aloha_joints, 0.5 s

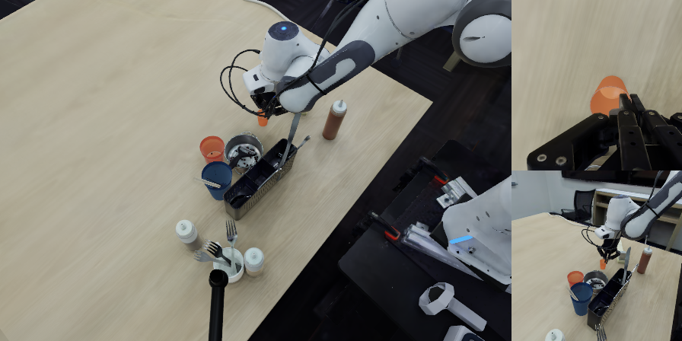R joints -2 40 13 -107 -14 150 -94, 644 119 56, 8 2 -100, -93 -37 -8, 5. Camera 211 593 921, 32 -32 -89, -69 -72 0
[-0.035, 0.700, 0.220, -1.860, -0.240, 2.619, -1.632, 0.06]

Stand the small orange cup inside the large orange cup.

[-0.011, 0.609, 0.261, -1.845, -0.224, 2.514, -1.588, 0.00]
